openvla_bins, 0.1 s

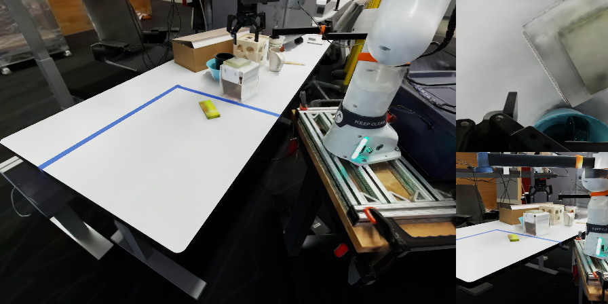R 72 -436 889, 2 76 65, -94 23 -24, 88. Camera 466, 1 -75 -66

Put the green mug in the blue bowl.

128 128 128 128 128 128 255
